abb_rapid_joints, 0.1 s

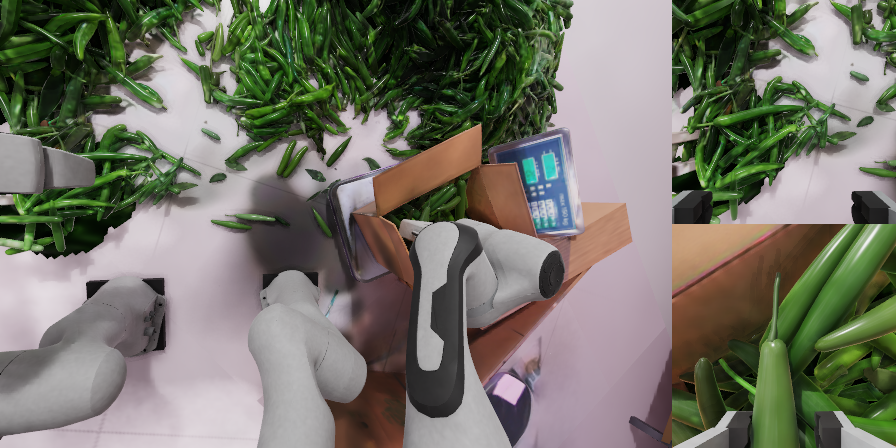R joints -36 -29 -16 -157 -1 131 0, 241 -499 281, 11 6 -99, -10 -99 -7, 33. L joints -1 -38 0 -159 -1 120 45, 326 208 310, -2 -1 -100, -2 -100 1, 78. Camera 307 -121 826, -11 -28 -96, 4 -96 27
T_ROB_R: MoveAbsJ [-36.4,-28.6,-15.7,-156.8,-0.5,130.9,0.4], vmax, fine, tool0;
T_ROB_R: g_MoveTo 33.0;
T_ROB_L: MoveAbsJ [-1.0,-38.1,-0.2,-159.0,-0.6,119.8,45.2], vmax, fine, tool0;
T_ROB_L: g_MoveTo 78.0;

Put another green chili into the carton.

T_ROB_R: MoveAbsJ [-36.5,-29.7,-15.4,-155.8,-0.8,128.8,0.8], vmax, fine, tool0;
T_ROB_R: g_MoveTo 33.2;
